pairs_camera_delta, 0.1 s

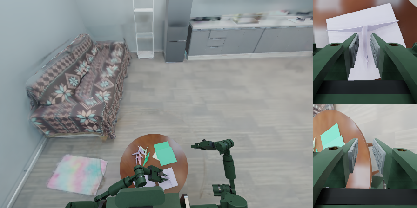R 324 371 1239, -46 32 83, 87 37 34, 25. L 73 594 1160, 56 51 65, 6 76 -64, 21. Camera 1274, 0 -70 -72

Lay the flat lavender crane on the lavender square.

R: position x=+0 y=+0 z=+0 rotation rx=+0.0 ry=+0.1 rz=+0.0 grip=+1 | L: position x=+0 y=+0 z=+0 grip=+5
